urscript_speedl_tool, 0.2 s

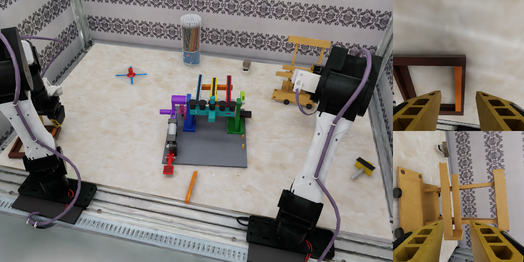R 357 619 871, -18 31 93, 19 -92 34, 31. L -451 698 743, -1 100 2, 100 1 -2, 42. Camera 755, 0 70 71, 100 1 0

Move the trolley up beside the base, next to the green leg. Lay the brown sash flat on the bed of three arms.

speedl(in_tool([-0.061, -0.068, 0.008, 0.00, 0.00, -0.10]), a=5) # right
rq_move(169) # right
speedl(in_tool([0.000, 0.000, 0.000, 0.00, 0.00, 0.00]), a=5) # left
rq_move(143) # left
